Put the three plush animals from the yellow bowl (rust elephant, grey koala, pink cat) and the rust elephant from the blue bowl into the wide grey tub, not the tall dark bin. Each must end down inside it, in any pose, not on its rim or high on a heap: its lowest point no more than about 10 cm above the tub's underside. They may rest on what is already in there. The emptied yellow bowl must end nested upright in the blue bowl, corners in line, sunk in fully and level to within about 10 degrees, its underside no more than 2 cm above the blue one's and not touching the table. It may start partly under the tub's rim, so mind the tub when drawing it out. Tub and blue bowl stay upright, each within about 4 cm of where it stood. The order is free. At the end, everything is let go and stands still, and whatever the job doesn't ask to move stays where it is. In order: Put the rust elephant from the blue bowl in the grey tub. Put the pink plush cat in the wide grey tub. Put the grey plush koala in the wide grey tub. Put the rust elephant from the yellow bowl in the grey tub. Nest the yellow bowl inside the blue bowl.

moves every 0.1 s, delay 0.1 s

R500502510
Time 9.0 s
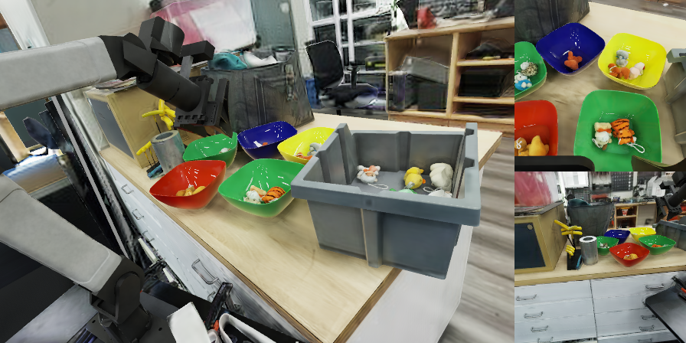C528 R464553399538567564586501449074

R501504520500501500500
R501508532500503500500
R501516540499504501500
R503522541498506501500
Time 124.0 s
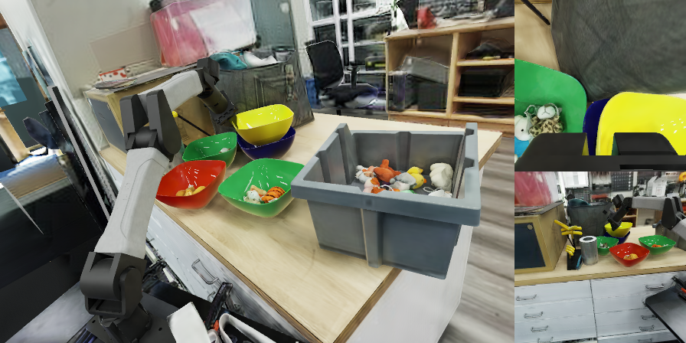C528 R463579480512569571592466517001

R500522507
R501519507
R502517507
R503515506
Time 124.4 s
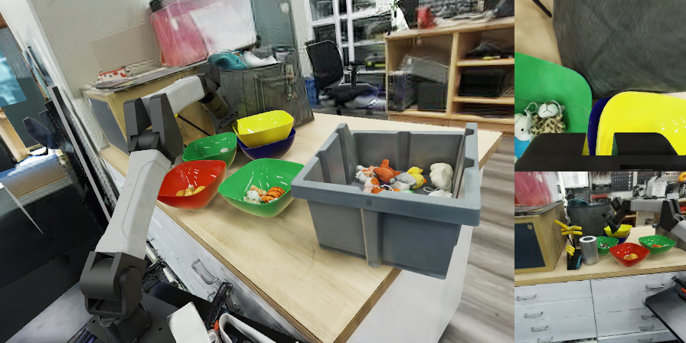C528 R462583481512570570592466518001

R502516505498501499529
R501516504498501499529
R501516503498501499522
R502518501497501500500
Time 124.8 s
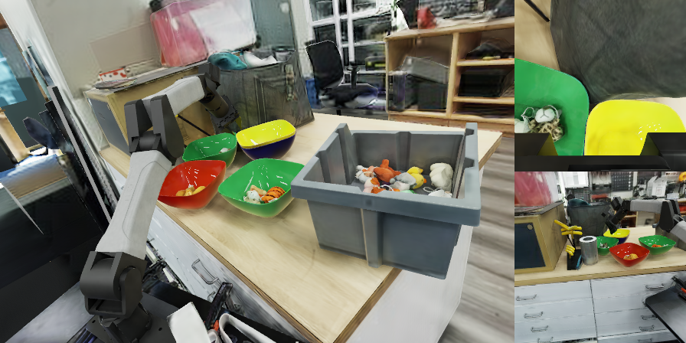C528 R463582482513569571592465517029

R502519500497501500500
R503518500497501500500
R502515499497501500500
R502510499
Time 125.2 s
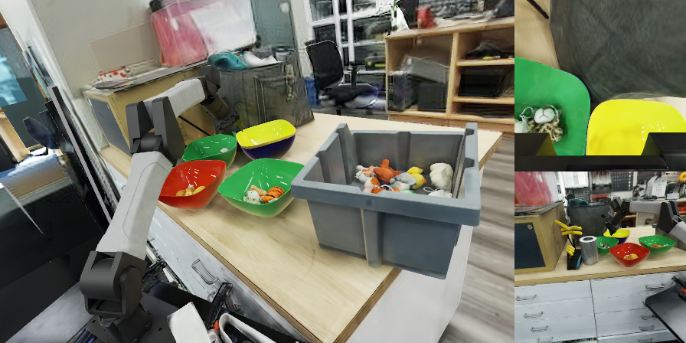C528 R463584483513569571592465517030

R501503500
R501496500
R500495500
R500496500
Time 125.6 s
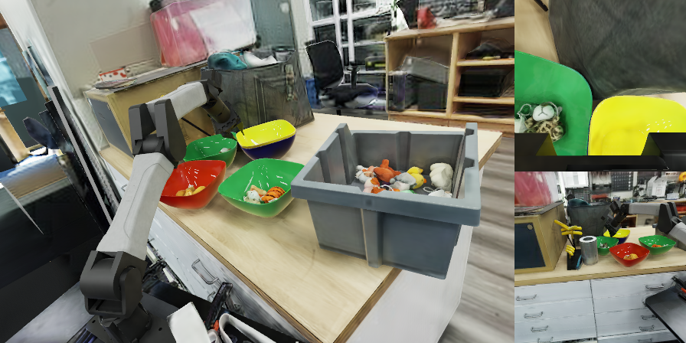C528 R463587482513571569592466517030

R500497500
R500497500
hold
hold
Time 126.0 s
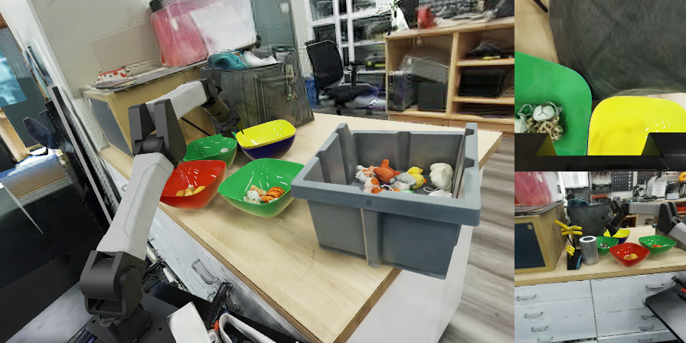C528 R463587482513571569592466517030

R498492497
R495484495
R492471490501500500504
R489457488503500499500
R488443484504500499527
R487431482506500499525
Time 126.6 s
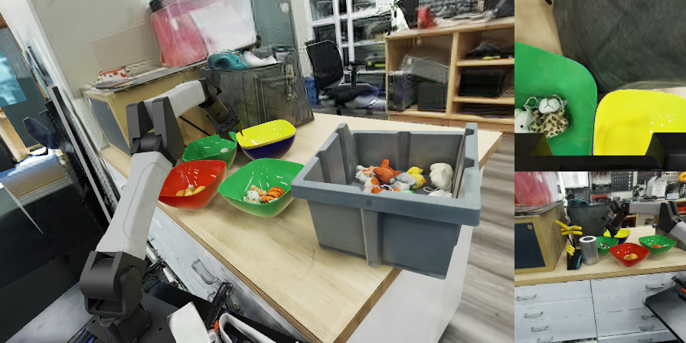C528 R461586479513574566592467519040

R489427479507500499528
R491431476506500499513
R493450481504500500507
R495469488
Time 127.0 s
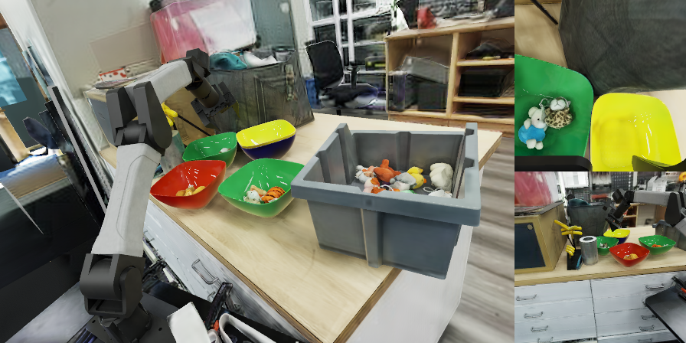C528 R459569474513571570592465518075

R496484493
R496489494
R496489494
R496489494
